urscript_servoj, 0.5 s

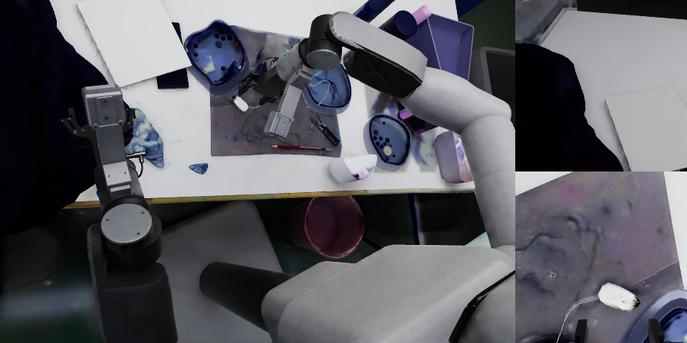R joints 59 38 -76 -84 -20 -9 75, 444 -126 66, 5 14 -99, 60 78 14, 49. L joints 8 17 2 -126 -24 59 8, 467 215 185, 82 -12 -56, -14 -99 0, 70. Camera 261 277 849, 2 -40 -92, -38 -85 36
servoj([1.0379, 0.6657, -1.3277, -1.4689, -0.3517, -0.1538, 1.3072]) # right
rq_move(77) # right
servoj([0.1475, 0.2979, 0.0415, -2.2019, -0.4127, 1.0282, 0.1353]) # left
rq_move(0) # left

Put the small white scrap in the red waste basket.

servoj([1.1675, 0.5937, -1.5223, -1.4137, -0.3393, -0.2843, 1.3096]) # right
rq_move(79) # right
